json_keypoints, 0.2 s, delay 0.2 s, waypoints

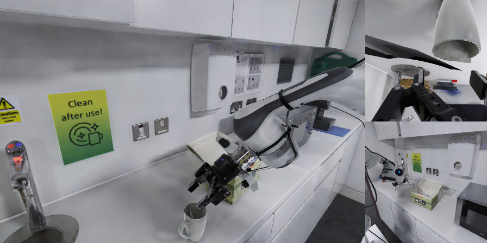R 507 326 144, 30 68 -67, -94 32 -10, 68. Camera 148 650 552, 75 -58 -31, -61 -79 0
{"arm": {"points": [470.5, 244.8, 224.7, 547.9, 312.2, 148.6, 465.3, 340.5, 140.3]}}

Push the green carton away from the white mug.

{"arm": {"points": [472.1, 192.2, 248.9, 545.0, 260.1, 168.8, 460.9, 284.8, 161.5]}}
